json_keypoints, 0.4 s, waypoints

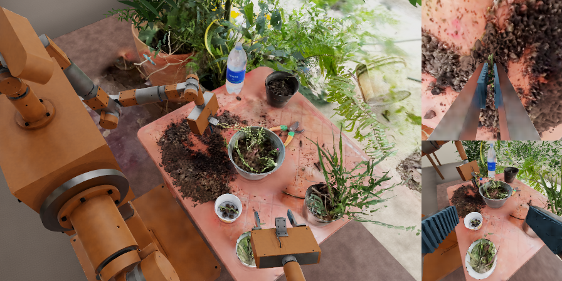R 386 -343 297, 44 75 -50, 86 -50 0, 88. L 492 132 63, 12 -21 -97, -89 -46 -1, 7. Camera 67 -482 1189, 30 43 -85, 82 -57 0
{"right": {"points": [333.7, -432.3, 356.8, 339.5, -315.5, 296.3, 432.8, -369.9, 296.7]}, "left": {"points": [478.2, 157.3, 179.8, 480.4, 125.9, 63.2, 504.3, 138.1, 63.4]}}

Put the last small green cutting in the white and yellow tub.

{"right": {"points": [333.9, -432.4, 356.6, 339.6, -315.6, 296.2, 432.9, -370.0, 296.5]}, "left": {"points": [360.5, 73.8, 198.8, 369.2, 36.1, 84.5, 387.4, 53.2, 83.0]}}
